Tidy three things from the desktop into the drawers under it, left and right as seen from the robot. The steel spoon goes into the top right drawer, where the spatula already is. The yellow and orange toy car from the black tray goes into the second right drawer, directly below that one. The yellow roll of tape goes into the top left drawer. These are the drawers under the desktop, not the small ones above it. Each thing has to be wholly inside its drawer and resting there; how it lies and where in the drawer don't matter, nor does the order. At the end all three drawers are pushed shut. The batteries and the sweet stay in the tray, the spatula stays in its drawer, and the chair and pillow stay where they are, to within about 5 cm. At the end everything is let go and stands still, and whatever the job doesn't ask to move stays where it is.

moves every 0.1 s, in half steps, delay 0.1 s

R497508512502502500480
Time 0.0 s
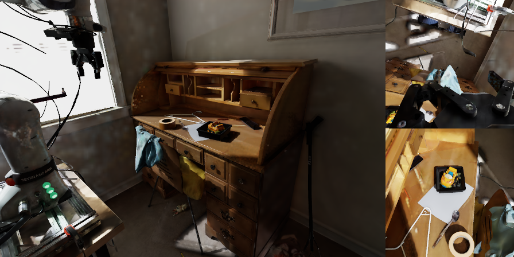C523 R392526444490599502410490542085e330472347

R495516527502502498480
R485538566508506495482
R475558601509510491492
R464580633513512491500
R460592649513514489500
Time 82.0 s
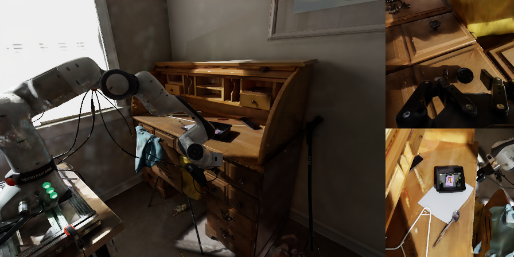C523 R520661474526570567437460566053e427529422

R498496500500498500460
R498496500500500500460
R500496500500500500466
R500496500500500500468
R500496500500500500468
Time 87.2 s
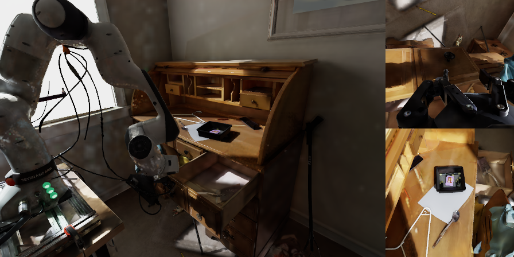C523 R462632418505585552415477547058e403477403

R495366511464452462500
R507376531466456463500
R524404570469464471500
R539428598469474477500
R552454625472482483500
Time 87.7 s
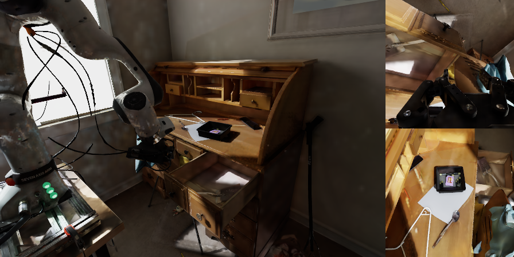C523 R462609433507589545402496522058e384464400

R564472642472486485500
R579480650472490487500
R591486655472492487500
R598494660474494485500
R599502666474494485500
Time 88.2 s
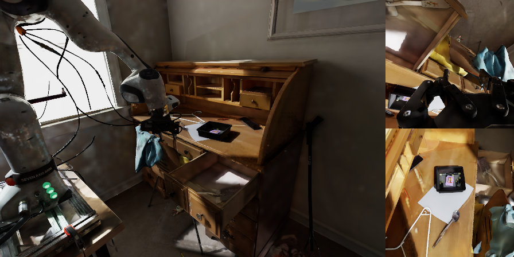C523 R466600460505592538401501511058e381465406

R592510675476492484500
R584516682478490486500
R575522689480488486500
R569526692480486484500
R557534695480484484500
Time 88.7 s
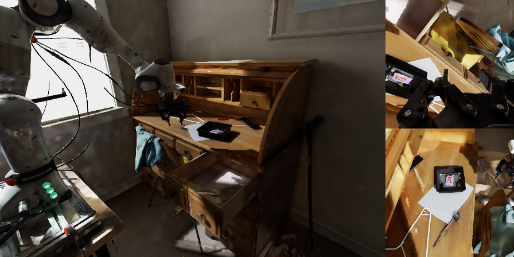C523 R472596496505595530400506499058e384473423

R548538698482484484500
R536546701482482482500
R528552704484482482500
R521556707484480480500
R515560708486480479500
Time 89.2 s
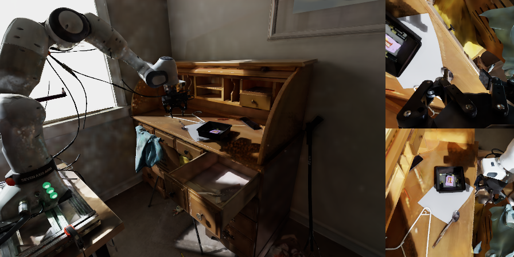C523 R471597525505597525401509486058e386485438

R514560700486482479500
R513560692488482481500
R517558657490486481500
R520556627492490483500
R521554586494494485500
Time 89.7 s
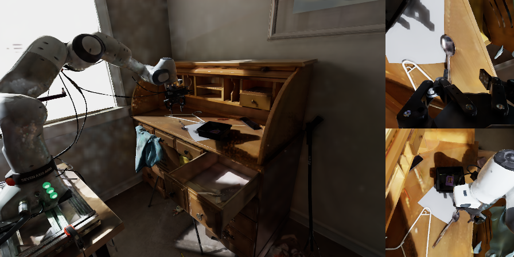C523 R468599553507598520404512474058e388502451

R520548558496498486500
R518544540497500488500
R518540532497502490500
R515538529499502490500
R513540527499502490500
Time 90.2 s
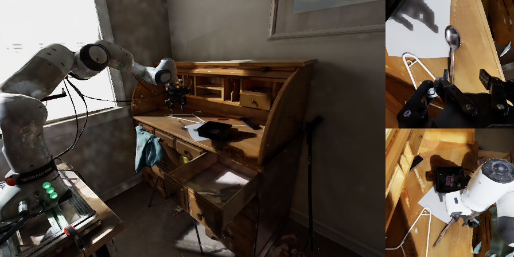C523 R470601557509598519405514473058e389511455

R509540525499500492500
R507534523499500492500
R504526518
R505514511
R503504506
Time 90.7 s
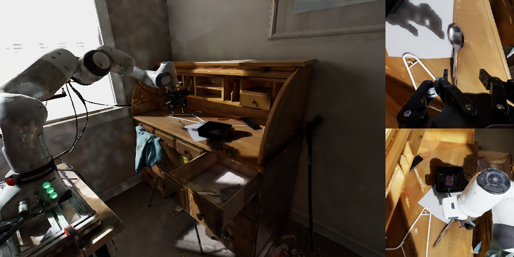C523 R470606560512598518405517473058e390515456

R500496502
R498494500
R496496498
R496498496
R495498494
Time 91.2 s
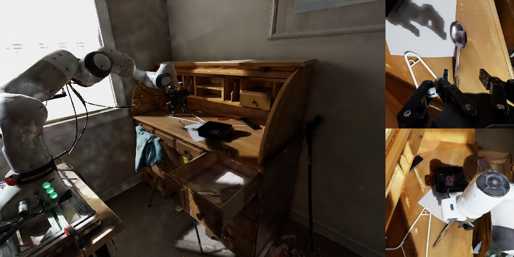C523 R471606560513597518405518473058e390517456

R497500494
R497500494
R495500494
R495500494
R500512502502500502470
R505524508502500502470
R513554523504502500473
R522584540508504499482
R525598544508502499491
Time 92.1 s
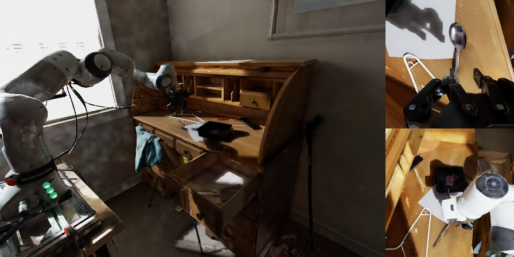C523 R472612561514597517405518474028e391522457

R525600544510502499500
R520586538510500501500
R514568533510500501500
R507546529508500503500
R505532528508500503500
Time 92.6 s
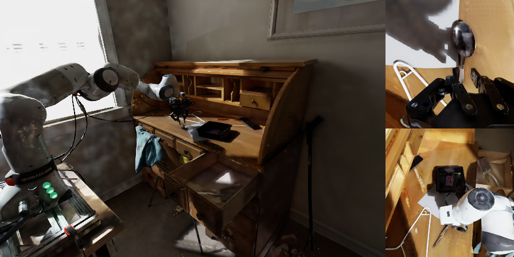C523 R474626563517597518405521475028e394535458

R503520524509500505500
R500518518507498505500
R500514514507498505500
R497514512505498506500
R497510512505500508500
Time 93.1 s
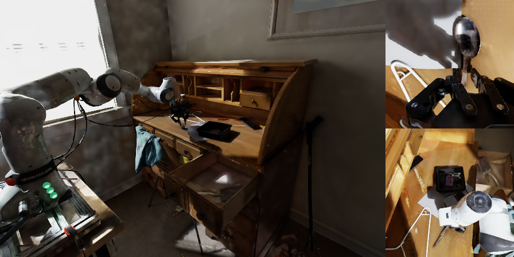C523 R475627564517597519406522475028e395540457

R497510510505500508500
R495510509505500508500e513528491
R495508507505498508500
R493506507505498508500
R495506507503498508500
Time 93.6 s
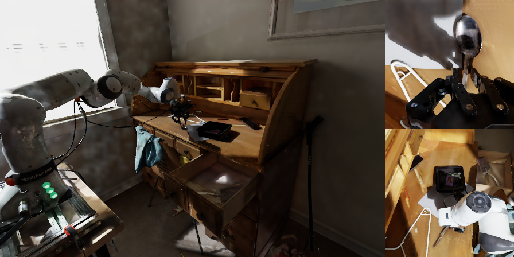C523 R475628565516597520405521476028e396542457

R497504506503498506500
R497500508e508518495
R497500506
R496500504
hold
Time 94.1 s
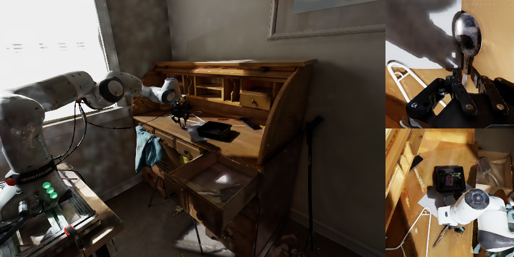C523 R475629566514597522405519477028e397544456

hold
hold
hold
hold
hold
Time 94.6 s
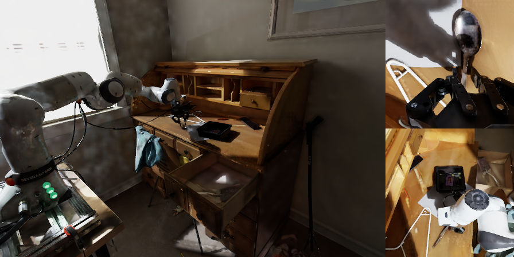C523 R475629566514597522405519475028e397544456

hold
hold
hold
R500502498500502500472
R500502498500502500472
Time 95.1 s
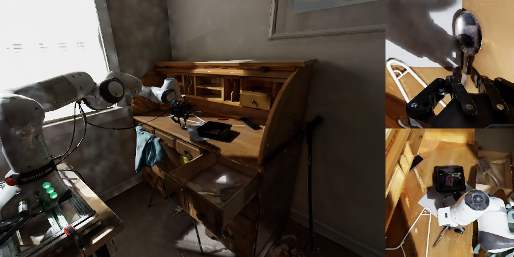C523 R475629566514597521405519475020e397544456

R500502498500502500475
R500502498500502500485
R500500498500502500489
R500500498500502500489
R500500498500502500489
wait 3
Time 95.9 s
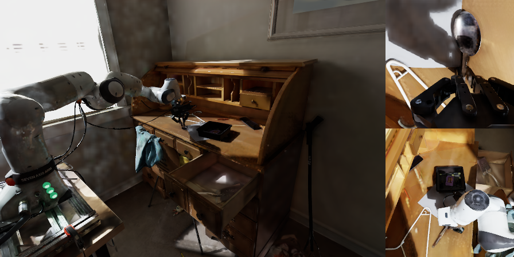C523 R475629566514597521405519475012e397544456

hold
hold
hold
hold
hold
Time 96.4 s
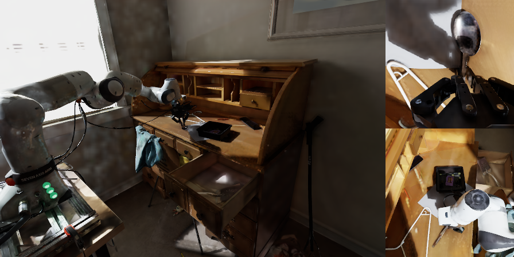C523 R475629566514597521405519476012e397543456

R498484500
R496468498
R493428491
R492386485
R494364462500508500490
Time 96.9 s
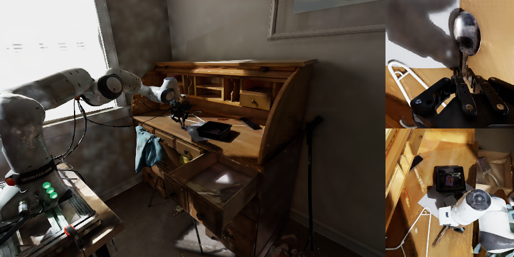C523 R474625565515597521405520477012e395535456

R497360438500514502490
R505392399498530504490
R510426370501544506490
R516460347501556506490
R518478335503564506490
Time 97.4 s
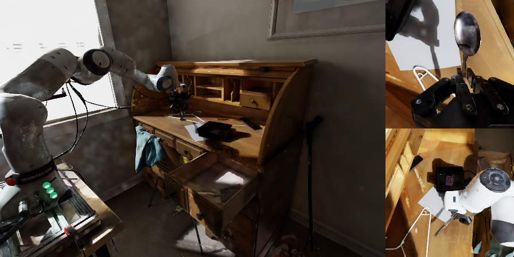C523 R478608547518597516402518500012e388510454

R518484333503566506490
R520480337504568504490e451414471
R521476345506568503490e455426473
R524472351506568501490
R525472356506568501490
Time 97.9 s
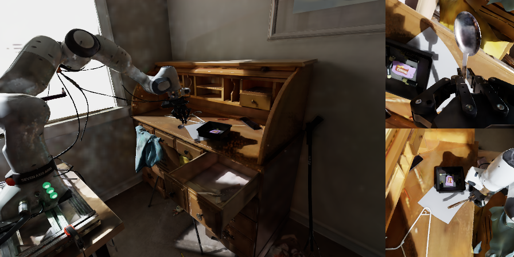C523 R482609517520598506409516538012e382496450

R527472360508566501490
R531470364508566501490
R534470368508566501490
R538468371508566499490
R539468375508566499490
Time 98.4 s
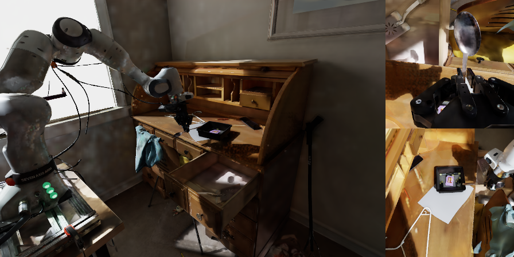C523 R487610485519598496433515573012e380489446

R541470377508566499490
R541470379508566499490e499490492
R543470381508566499490e504496496
R543470381508566499490
R548480386506564499490
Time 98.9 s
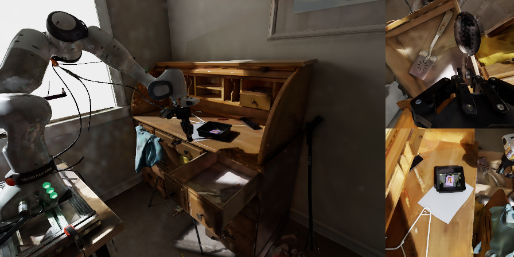C523 R491609452514598489475514596011e382487443

R553492392506562499490
R561524417504554500490
R570552438504546500490
R574592478502532498490
R580624511502520498490e579626546
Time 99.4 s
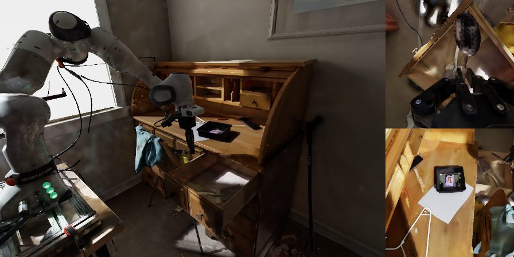C523 R494616433508599487506512599011e387492444

R587646541502510496490e580648548
R592658554499502492490
R593666560499498492490
R593668562499496492490
R591656562501496492490
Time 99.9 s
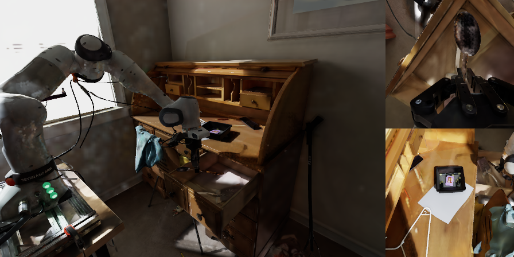C523 R499644436506599485511514598011e398511449

R591644560503496492490
R585616559505496493490
R577592556507496493490
R568568551510496495490
R558552548510496495490
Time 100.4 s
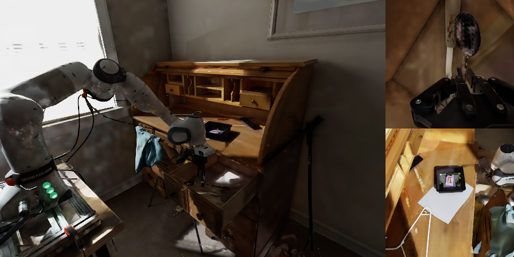C523 R505665439507598483511516598012e405530450

R549538545510496495490
R543532542508496495490
R538524538508496497490
R536520536508496497490
R534516535508496497490
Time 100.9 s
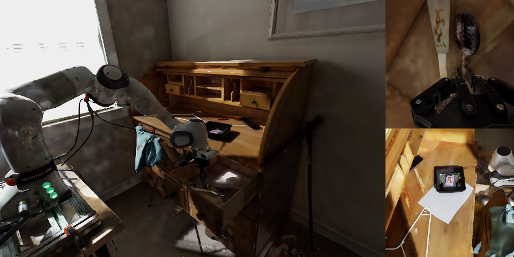C523 R507668440508598483511516598011e407535449

R532514535510496497490
R532514535510498497490
R532514535508496497490
R532510535508496497490
R528506535506494497490
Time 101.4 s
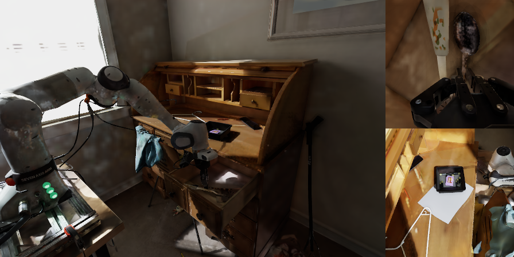C523 R508670440508598484512515598011e408536448

R522498536506494497490
R516492532504494498490
R507490523
R501492510
R496496500
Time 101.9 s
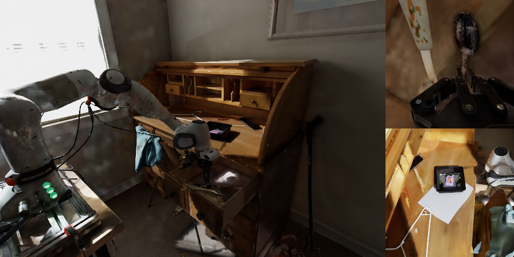C523 R512670445510599487510512599011e409538447

R493498495
R493498495
R493496495
R493496495
R493496495
R494496497
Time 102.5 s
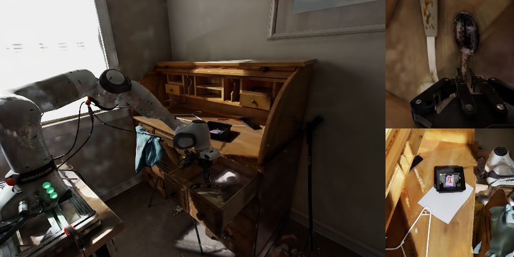C523 R512670445510599487509512599011e409539447

R494496497
R496496498
R496494500
R496494500
R498494502
R498494500500502500519
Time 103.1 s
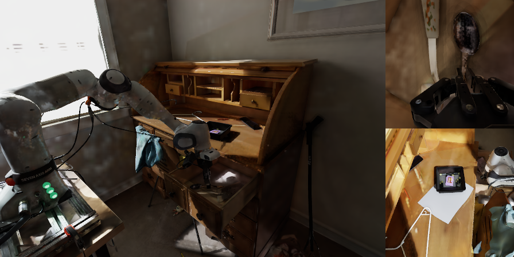C523 R511671445510599487509512599011e409538447

R500492500500502500519
R500494500500502500519
R500496500500502500510
R496484496
R493470493
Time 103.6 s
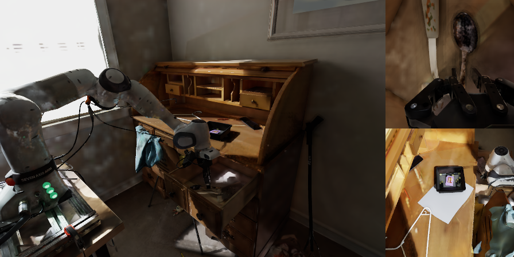C523 R511669445510599487510512599031e408536448

R484428486
R476390481
R467352475
R457330475
R446328468506496503500
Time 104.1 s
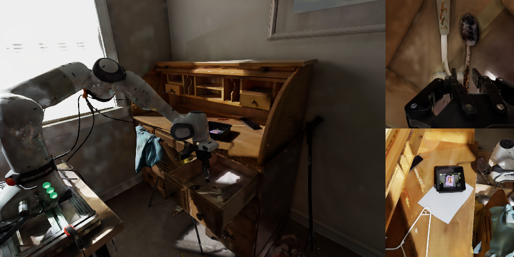C523 R510651441511598486511513599031e403523449

R437334461506492503500
R423370444513482505500e444350466
R416400433518472502500e456354444
R414442427526466501500
R419466424532462497500
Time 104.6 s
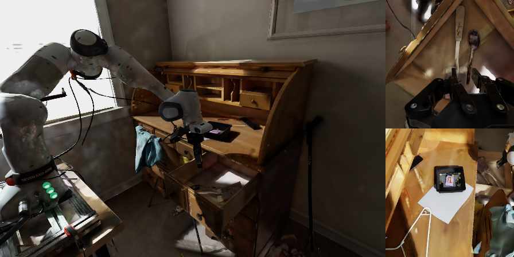C523 R496628429509600497498503600031e395498443

R428480427533460492500
R438484432535460490500
R444482434535460488500
R450478433535460488500
R452478427537458486500
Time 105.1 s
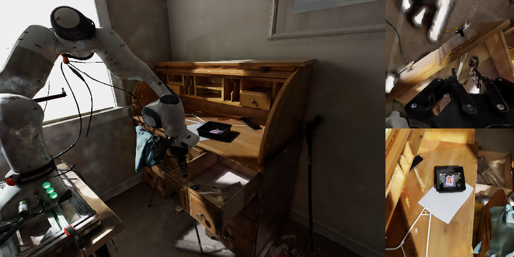C523 R481629416506598519476483596031e398485429

R447482423539456488500
R454506431537458488500
R467530437535460488500
R489572459527468489500
R509610473519472492500
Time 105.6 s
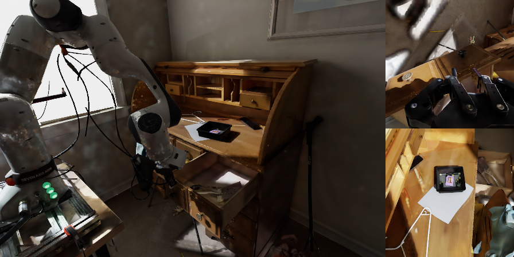C523 R468632405502590545452462579031e405482414

R525646485511478495500
R537670490506480495500
R541684489504482498500
R541690487504482498500
R547666491504484500500
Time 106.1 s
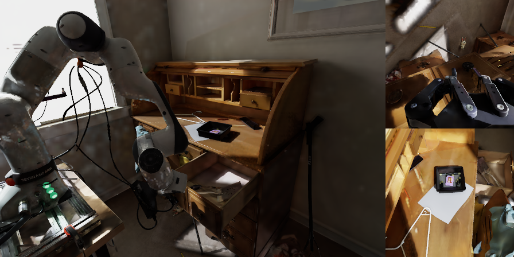C523 R467657407498584554441455567031e420499413

R554642496502488498500
R561600503500492498500
R566568511
R564542513
R560530514
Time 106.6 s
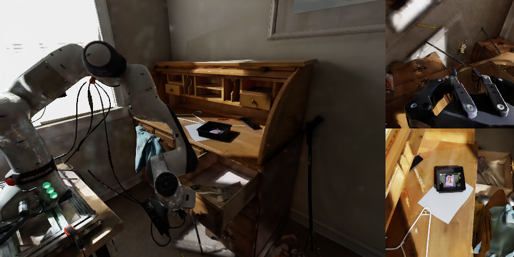C523 R474669411496583556436455562031e427513414

R567526523498506498500
R574528534498508496500
R588532553499508492500
R608532571501510488500
R622532583500510484500
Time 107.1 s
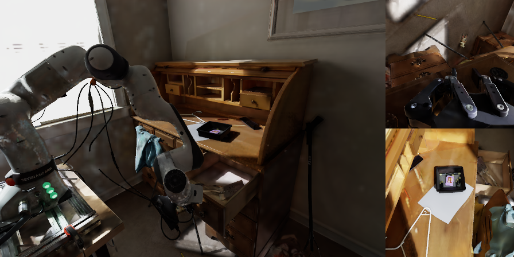C523 R482668419499581558436455562031e427516415

R629532591498512484500
R629532591498512482500
R629532591498512482500
R628532589500512484500
R626534587500512484500
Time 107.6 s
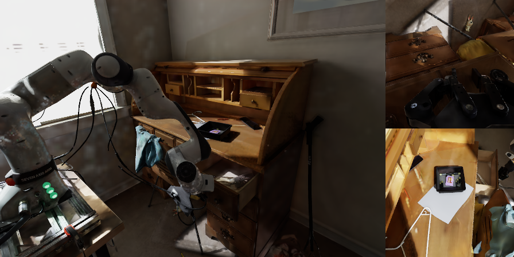C523 R501668438511578561433460563031e428522419

R628534587500514484500
R628536587500514482500
R628536585500514482500
R628534585502514482500
R612534570501512488500
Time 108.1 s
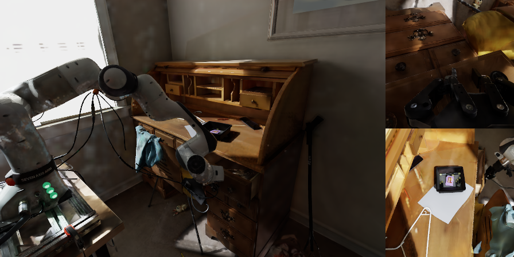C523 R517669453520575563432464564031e428531422

R597534556499512490500
R581534539497510494500
R567534527496510496500
R556534516496508496500
R547534509494506499500
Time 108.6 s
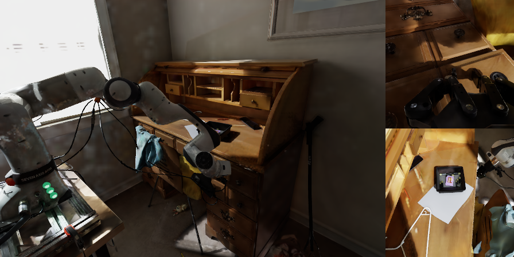C523 R528669464524572565433465565031e428540423

R538534498494506499500
R531534491492506499500
R525532487492506499500
R522532483492506501500
R520530484492506501500
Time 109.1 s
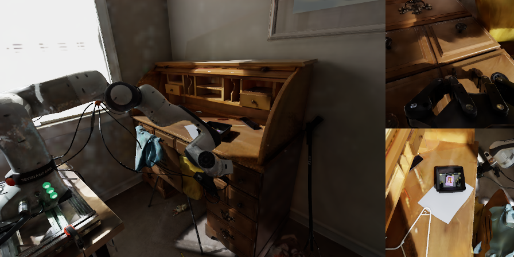C523 R530669465525572565433465565031e428544423

R520530484492506501500
R517526488494504499500
R513518495
R512506501
R511496505
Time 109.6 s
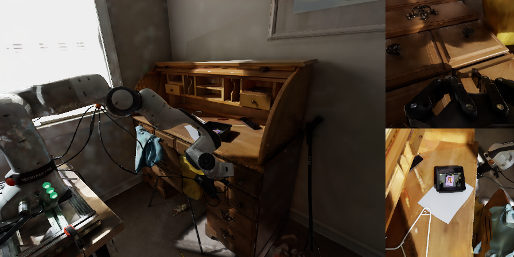C523 R531674463526575561435467568031e428547422

R509490505
R502490504
R500492502
R500492502
R500492502
R500492502
R500492502
R500492502
R500492502
R500494502
R500494502
R500494502
R489494493
R480494482
R451492455
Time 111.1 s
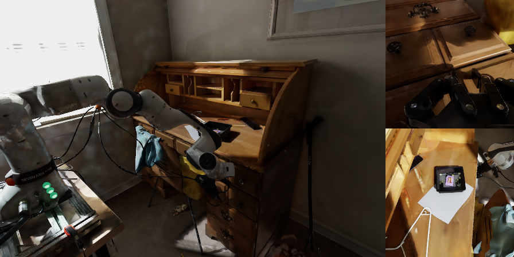C523 R532673463527574561434468568031e428546422

R422494430
R398474415
R386448412
R396436433505498506500
R410432453507498505500
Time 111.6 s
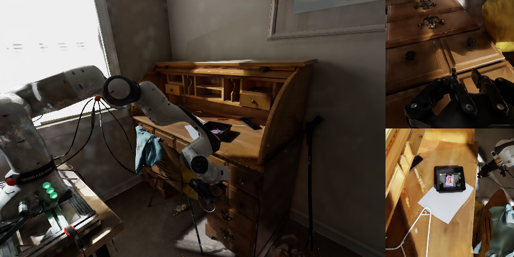C523 R522668448528575559435470569031e428533421

R431450475506498503500
R446472488504498504500
R457490497
R466502500
R470506499
